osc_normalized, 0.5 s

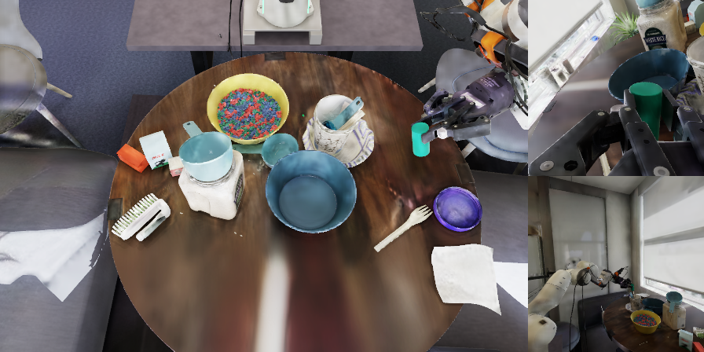R 699 222 163, 42 -88 -21, -85 -31 -42, 29. Camera 1109 -60 798, -45 0 -89, -1 100 0

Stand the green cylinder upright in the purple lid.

[0.123, 0.256, -0.116, -0.369, 0.186, 0.416, 1.00]
